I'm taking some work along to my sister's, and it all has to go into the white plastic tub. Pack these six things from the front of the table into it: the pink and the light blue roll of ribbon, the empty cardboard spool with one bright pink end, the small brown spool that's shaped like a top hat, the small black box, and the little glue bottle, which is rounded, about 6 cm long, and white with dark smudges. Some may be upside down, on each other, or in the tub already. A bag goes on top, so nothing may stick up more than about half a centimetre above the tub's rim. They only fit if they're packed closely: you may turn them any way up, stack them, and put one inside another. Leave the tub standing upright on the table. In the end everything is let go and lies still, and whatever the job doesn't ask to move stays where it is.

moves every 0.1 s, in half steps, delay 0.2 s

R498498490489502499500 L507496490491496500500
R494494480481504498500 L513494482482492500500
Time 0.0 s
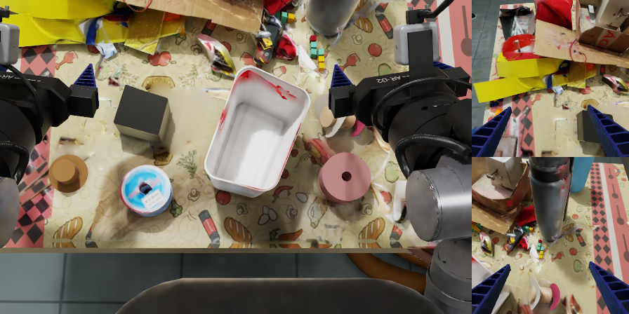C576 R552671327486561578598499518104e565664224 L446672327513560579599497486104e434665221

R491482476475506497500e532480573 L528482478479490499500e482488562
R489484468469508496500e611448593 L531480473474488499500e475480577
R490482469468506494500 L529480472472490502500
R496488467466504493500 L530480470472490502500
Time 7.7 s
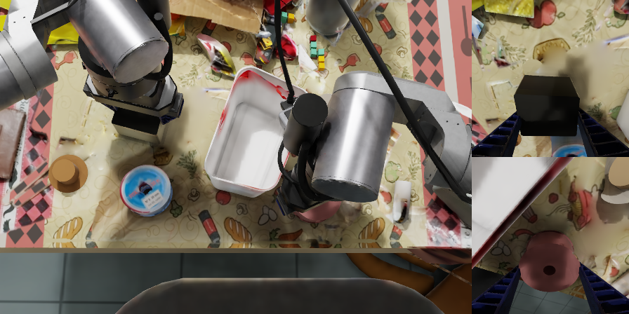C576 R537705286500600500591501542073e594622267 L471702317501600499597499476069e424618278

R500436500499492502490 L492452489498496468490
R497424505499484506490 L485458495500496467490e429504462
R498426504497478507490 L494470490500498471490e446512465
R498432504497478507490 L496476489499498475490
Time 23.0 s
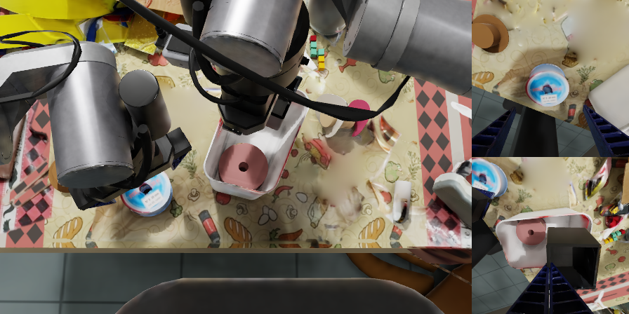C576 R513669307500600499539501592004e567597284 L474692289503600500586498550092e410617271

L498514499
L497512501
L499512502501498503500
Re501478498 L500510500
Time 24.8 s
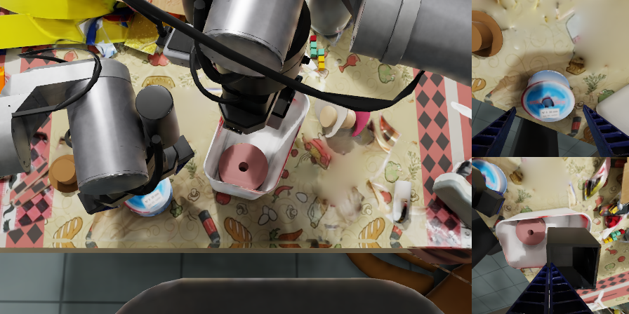C576 R513669308500600500539500592004e568592284 L474702288500600500586500551092e412621271

L501506498498500499460
L502500501500500500460
L502500501500500500460
L503500499500502500460
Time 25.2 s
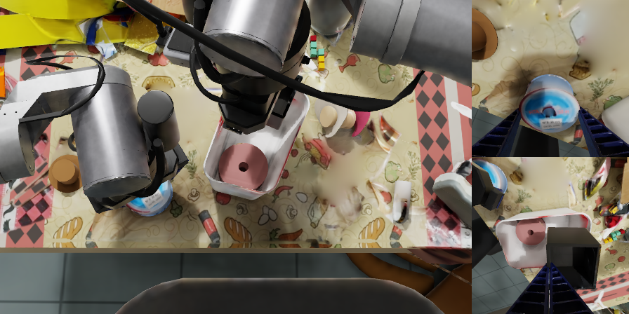C576 R513669308500600499539500592004e568592284 L474705288500600500586500551074e412623270

L503500499500502500460
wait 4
R496524498498502495497 L493478501
R494548495496502489497 L487454500500504500490
R496562494497500492497 L477438511503512499490
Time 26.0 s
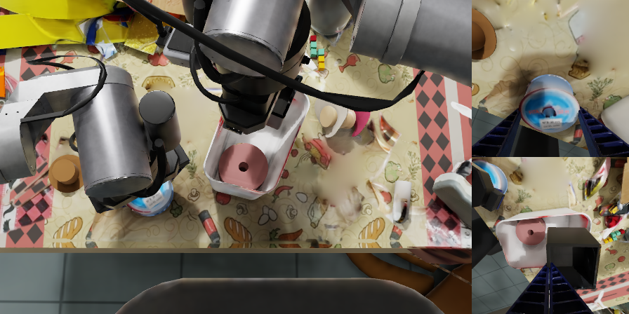C576 R513669308500600499539500592004e568592284 L474705288500600500586500551074e413623270

R501564498 L472434513501520498490
R504552497 L473446514502516501490
R502552496 L478454514503514499490
R499558497 L475452510501518498490
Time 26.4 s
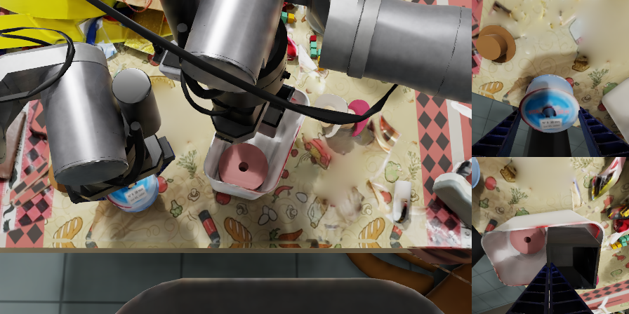C576 R513681308505600498540500592004e563598285 L469694289500600499591501542074e408616270

R501552494 L484468510502510501490
R500540496 L497488505
R500536496
R500538496
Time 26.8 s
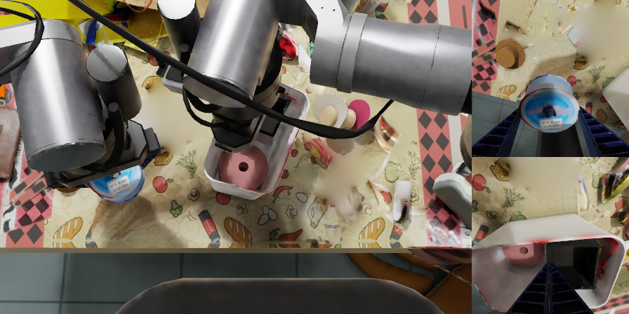C576 R512691307505600498540500592004e562603285 L465687291500600500594500534074e405611270

R500532496
R501526494
R500524496
R498524495 Le497486501
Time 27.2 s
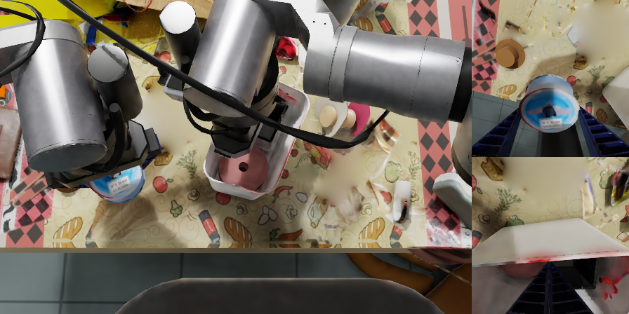C576 R512697307505600498540500592004e561606285 L465687291500600500594500534074e405611270

R500516496500500500514 Le497486501
R500506496500500500508
R499502497498500499505
hold
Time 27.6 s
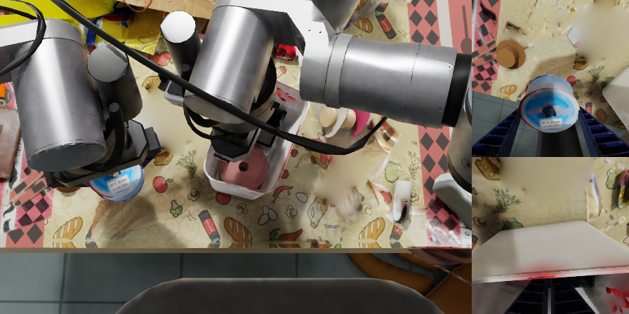C576 R512700307505600498540500592009e560608284 L465687291500600500594500534074e405610270

hold
hold
hold
hold
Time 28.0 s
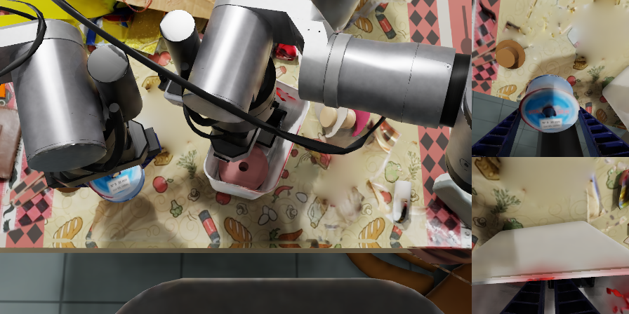C576 R512700307505600498540500592012e560608284 L465687291500600500594500534074e405610270

R501478498
R501454498
R498436504
R498430504
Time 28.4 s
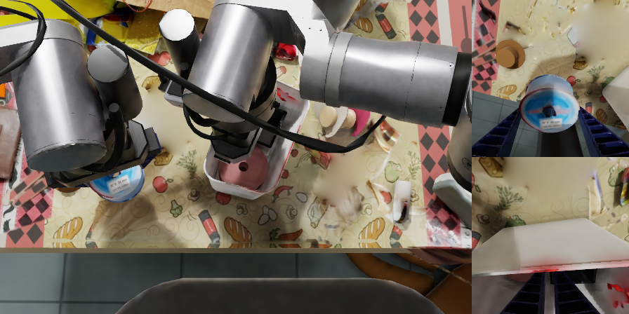C576 R512698306506600497540501592012e560607284 L465687291500600500594500534074e405610270

R498430504e511474501
R520442496502512501530e535480497
R542452487503526504530
R534474489502518501517
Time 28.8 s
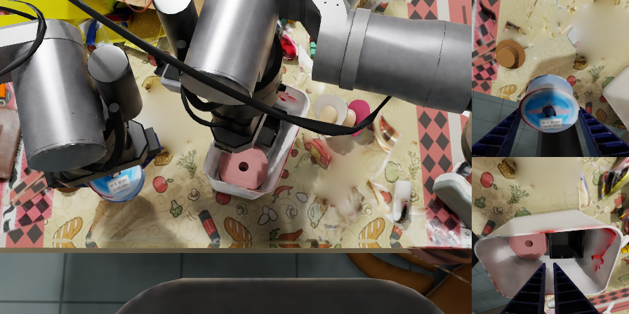C576 R513684306505600497542500591018e563601285 L465687291500600500594500534074e405610270

R536486484500518500500
R552486478499530502500
R561494478499534502500 L522480504
R555502477502532501500 L544460505
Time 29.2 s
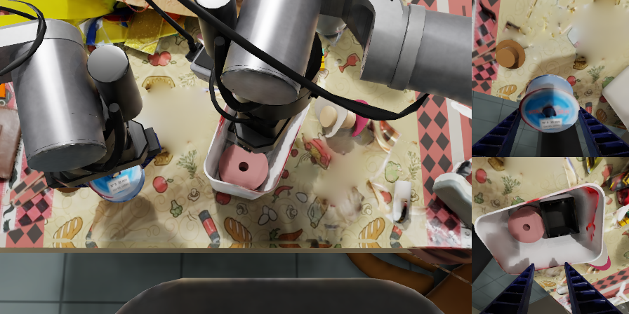C576 R522678303504600498558500582041e573598283 L465687291500600500594500534074e405609271

R535504483500520500500 L536466508
R526506488499516502500 L533468509e528474520
R531510486501522503500 L544460510e538468527
R538514485502522501500 L556452513
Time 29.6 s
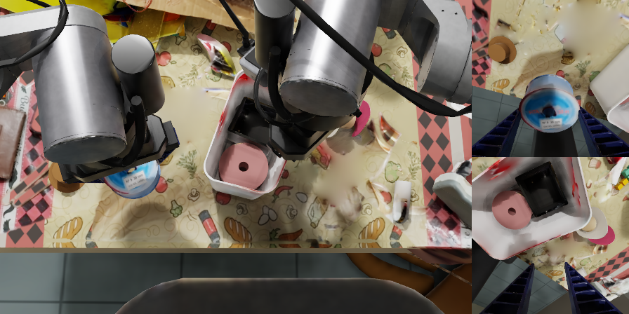C576 R532679299503600497573500569041e584597279 L472681291500600499594500534074e410607274

R522510491500512500500 L533470509
R523512489500514500500 L540476510
R533518487502522501500 L553474510
R540522486500522500500 L566468511e560468522
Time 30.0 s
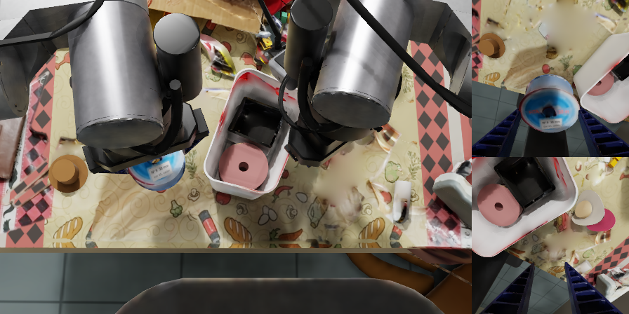C576 R537680297502600497580500560041e590597276 L480674293500600500594500534074e417603279

R525514490500514500500 L540480510e536468513
R523516489500514500500 L543496512
R530520488500520500500 L559506510
R538522485500524500500 L572506512
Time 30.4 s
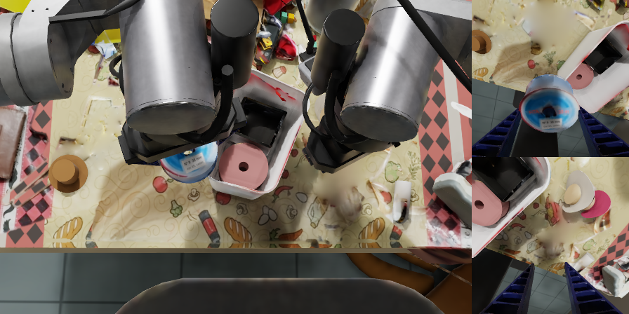C576 R544684294502600498589499546041e596597272 L492669294500600500594500534074e429598283

R525514490502514501500 L544504510
R533520487500518500500 L542508509
R546528482502530501500 L558514512e559494501
R536522484500522500500 L545510508e546490502
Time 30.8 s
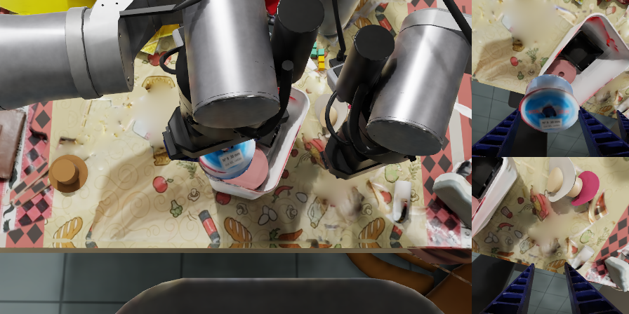C576 R550688292501600498594499533041e601598268 L504670296500600500594500534074e440599284

R535522481499520502500 L513502506
R546528482501530503500
R538522485500522500500e523510471
R528518487500516500500e517510477
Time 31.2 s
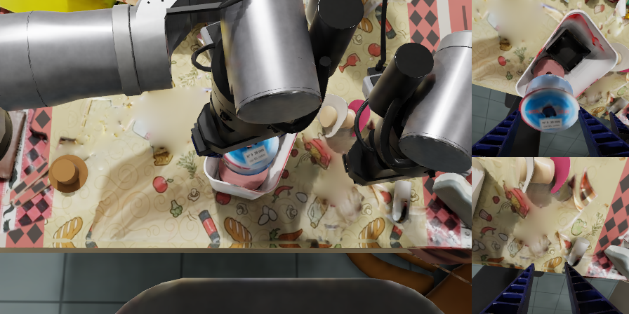C576 R558693289500600499599500514041e607598262 L510671297500600500594500534074e447598285

R527518489500518500500
R530518488500518500500
R524514491500516500500 Le498488499
R514508493500508500500 Le498486499
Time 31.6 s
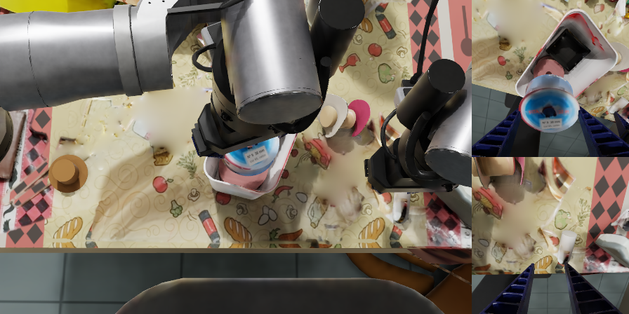C576 R564696287500600499600500502041e611599257 L510671297500600500594500534074e447598285

R512506497500506500500 L497498505
R513508495500508500500 L499500502
R513508495500508500500
R513508495500508500500
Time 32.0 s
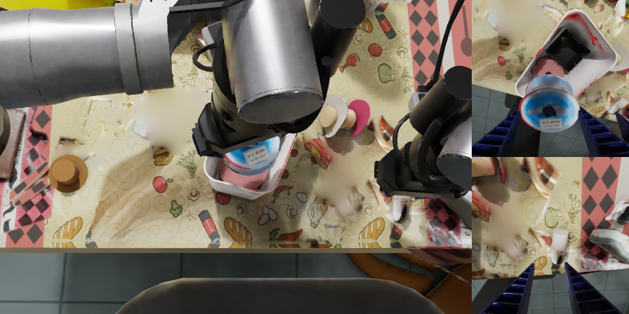C576 R568698285500600499600500493041e613598254 L510671297500600500594500534074e447597285

R512506497500506500500
R512506497501506498500
R512506499503506499500
R508506497500504500500
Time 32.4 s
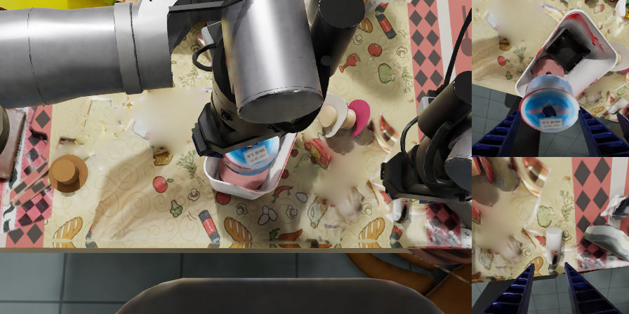C576 R570699284500600499599500488041e614598252 L510671297500600500594500534074e447596285

R504504497
hold
hold
hold
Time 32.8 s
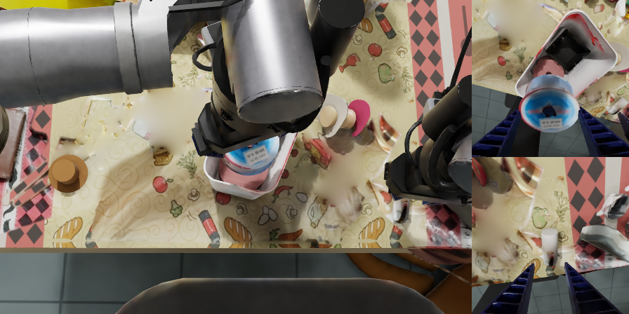C576 R571700284500600500599500486041e615598251 L510671297500600500594500534074e447597285

L499522497
L497544496
L495560491
L498562490
R501526498 L498558490
R501554498 L497556492
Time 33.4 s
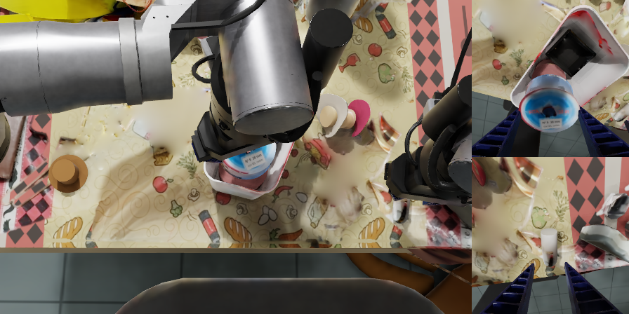C576 R571700284500600500599500486041e615599252 L510680297500600500594500534074e447601284

R502556496 L498542495
R501546498 L497528496
R500524500502502501460 L500522500e499524497
R500508500500502500460 L500522500e500524496
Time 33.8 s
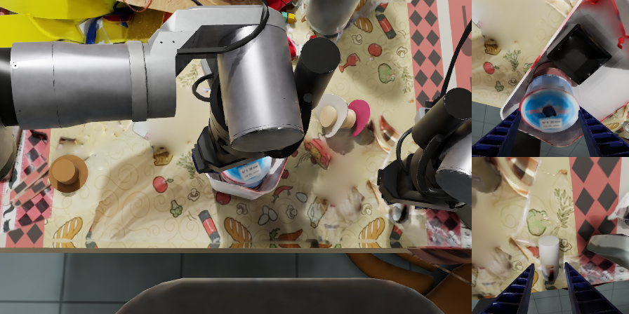C576 R571709284500600500599500486041e614603253 L510689296500600500594500534074e447606284

R501500503500500500473 L502512496498498499514
R501498503500498500479 L501504498500498500505
R501498503500498500479
R501498503502500501479
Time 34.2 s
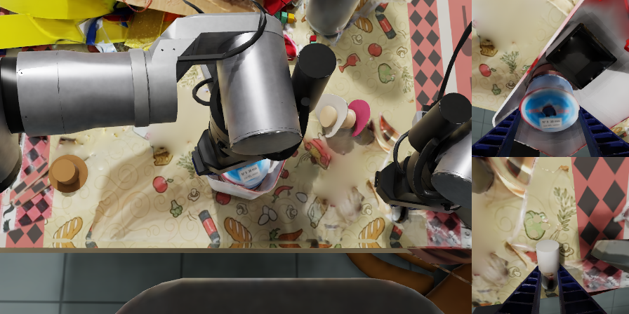C576 R571712283500600499599500485021e613605253 L510693296500600500594500534078e447609283

hold
hold
hold
hold
